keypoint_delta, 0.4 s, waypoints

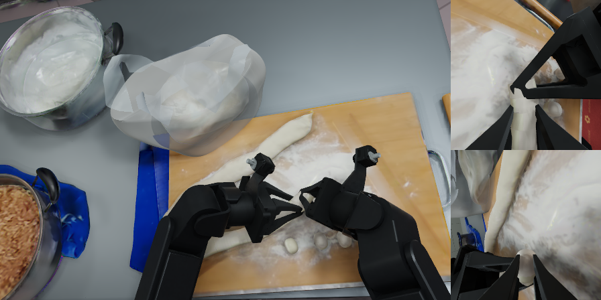R -42 683 191, -64 62 45, 60 77 -22, 13. L -65 691 175, 81 57 12, 41 -41 -82, 21. Camera 747, -25 89 38, 96 27 0

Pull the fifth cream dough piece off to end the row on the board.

R491487503515527488521509508 L500501499498501505502497498
